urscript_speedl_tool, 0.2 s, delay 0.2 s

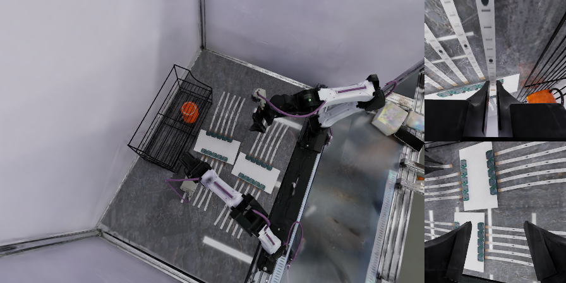R 193 938 397, -73 67 14, 40 25 88, 78. L -55 1096 240, -12 97 22, -88 -21 42, 8. Camera 1142, 1 95 31, 100 -1 0

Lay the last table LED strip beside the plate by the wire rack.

speedl(in_tool([0.000, 0.000, 0.000, 0.00, 0.00, 0.00]), a=5) # right
rq_move(9) # right
speedl(in_tool([0.003, -0.001, 0.001, 0.00, 0.00, 0.02]), a=5) # left
rq_move(255) # left
